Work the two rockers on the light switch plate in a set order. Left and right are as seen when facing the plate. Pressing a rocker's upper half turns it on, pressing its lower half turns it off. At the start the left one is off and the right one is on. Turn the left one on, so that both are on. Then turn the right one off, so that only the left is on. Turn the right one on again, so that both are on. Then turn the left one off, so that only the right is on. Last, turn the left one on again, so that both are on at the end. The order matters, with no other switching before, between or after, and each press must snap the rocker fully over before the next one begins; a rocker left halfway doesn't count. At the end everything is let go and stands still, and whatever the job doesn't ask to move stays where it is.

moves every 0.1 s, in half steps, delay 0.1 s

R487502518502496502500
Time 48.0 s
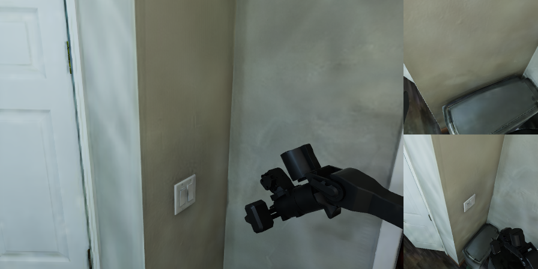C515 R538594400457564564583500556086

R473504535505494505500
R451510564509488509500
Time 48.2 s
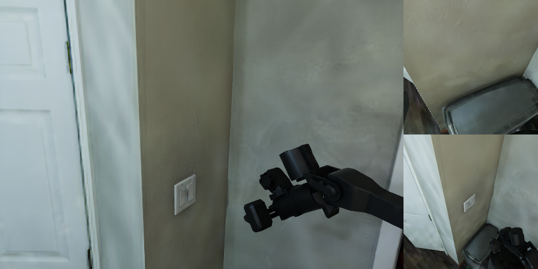C515 R536594403455562564582501557086

R436512582513484512500
R424514599514480514500
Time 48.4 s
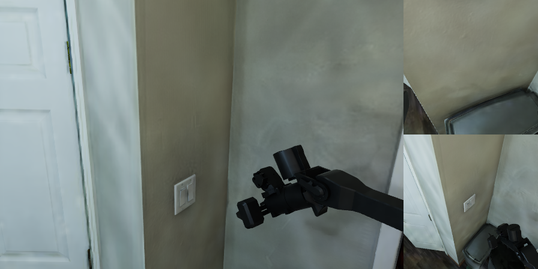C515 R530596412449558564579502561086

R419512604516480514500
R419514608516480514500
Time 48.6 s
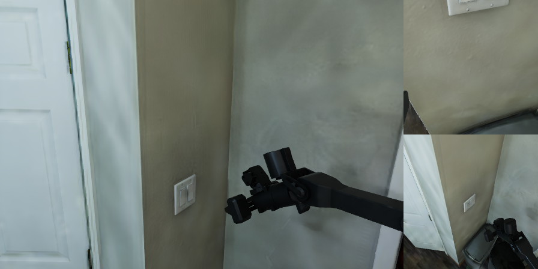C515 R522598422442552563575503566086

R419514608518478515500
R426512597516480514500
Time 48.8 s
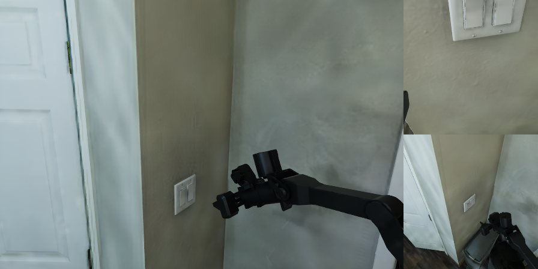C515 R514600433436545562570503571086

R434510586513484512500
R451504560509488507500
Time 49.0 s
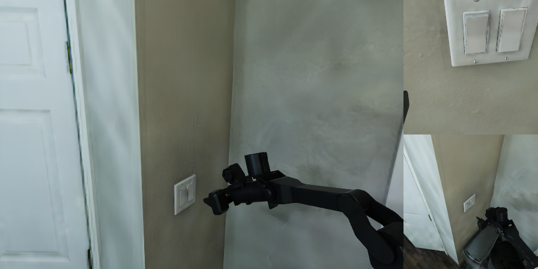C515 R507602443430540560566503575086

R466504540507492505500
R483500518504496503500
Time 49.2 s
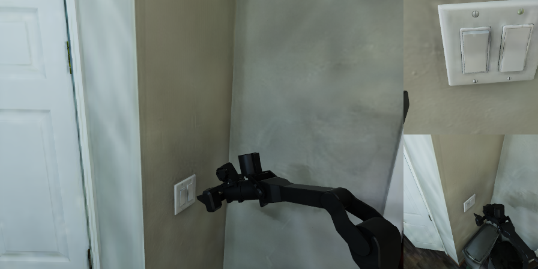C515 R504603447428537558564502577086

R493496505
hold
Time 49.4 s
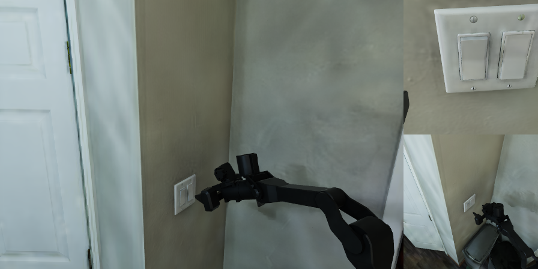C515 R503603448428537558563502577086

hold
hold
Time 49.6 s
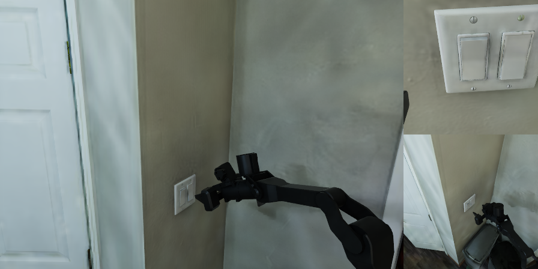C515 R503603448427537558563502577086

R498496498
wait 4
R493506507500500500460
R482512512500500502460
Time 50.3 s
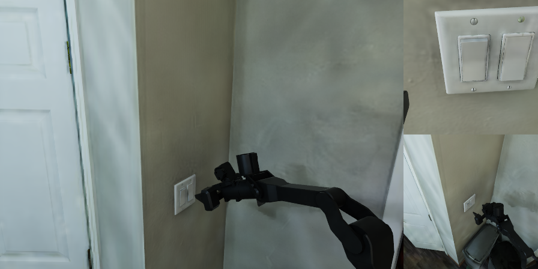C515 R503603448427536558563502577071

R469518522502500502460
R460520529502500502460
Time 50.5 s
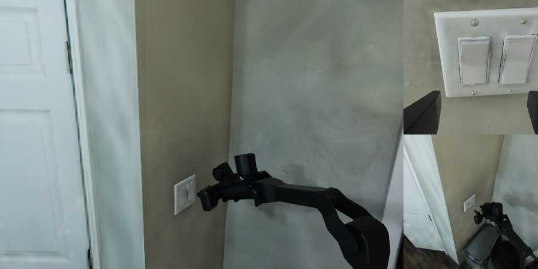C515 R500604450427535558563502578028

R451524532502500502473
R451524534502500502487
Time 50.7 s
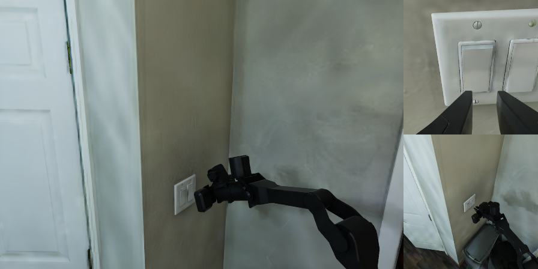C515 R495607453427535558563502578000

R455524532
R460520527500500502500
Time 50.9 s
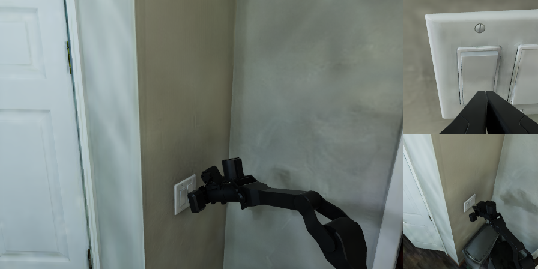C515 R491610456426534558563501578000

R471514520
R478512515
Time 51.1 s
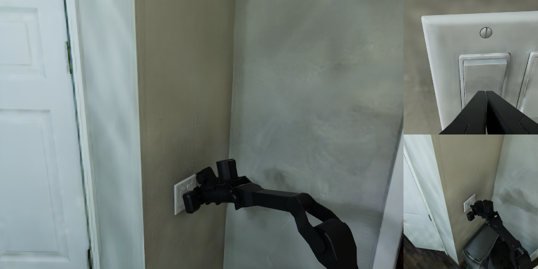C515 R487611459426534559563502578000

R483506510
R485504508
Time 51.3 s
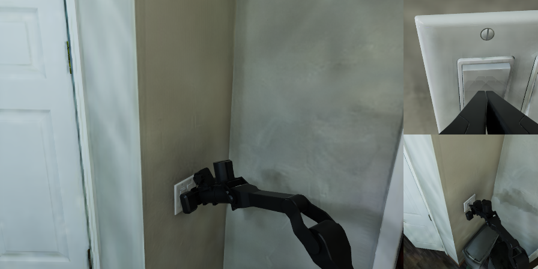C515 R486612460426534559563502578000

R489502505
R493504505
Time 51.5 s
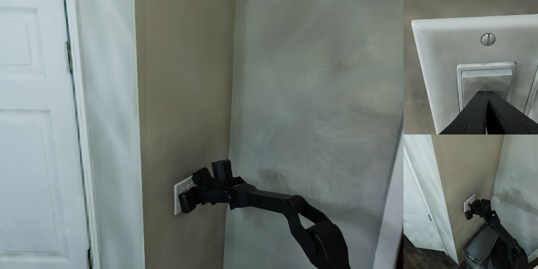C515 R485612460426534559563502578000

R495504503
R494504503
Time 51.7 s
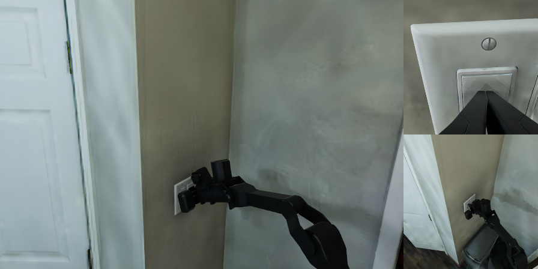C515 R485612461426534559563502578000

R496504501
R496502499
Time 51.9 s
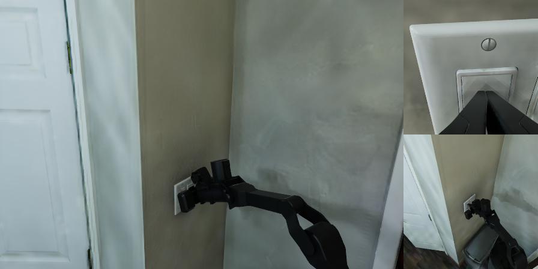C515 R485612461426534558563502578000

hold
R496502499
